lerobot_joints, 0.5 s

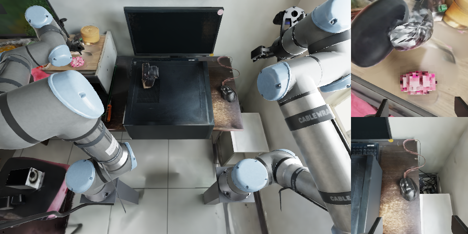R joints -72 -54 -111 -77 81 16, 379 -382 431, 49 -1 -87, -1 -100 1, 88. L joints -61 -91 -107 -46 89 3, 579 483 272, 38 18 -91, 44 -90 0, 86. Camera -143 -40 926, 49 0 -87, -1 -100 0
{"right_j1.pos": -72.1, "right_j2.pos": -53.8, "right_j3.pos": -111.2, "right_j4.pos": -77.0, "right_j5.pos": 81.1, "right_j6.pos": 15.5, "right_grip.pos": 100, "left_j1.pos": -61.1, "left_j2.pos": -91.5, "left_j3.pos": -107.3, "left_j4.pos": -46.4, "left_j5.pos": 88.8, "left_j6.pos": 2.6, "left_grip.pos": 99}

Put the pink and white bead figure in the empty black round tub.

{"right_j1.pos": -72.1, "right_j2.pos": -53.8, "right_j3.pos": -111.2, "right_j4.pos": -77.0, "right_j5.pos": 81.1, "right_j6.pos": 15.5, "right_grip.pos": 100, "left_j1.pos": -61.4, "left_j2.pos": -97.7, "left_j3.pos": -108.9, "left_j4.pos": -38.6, "left_j5.pos": 88.9, "left_j6.pos": 2.3, "left_grip.pos": 99}
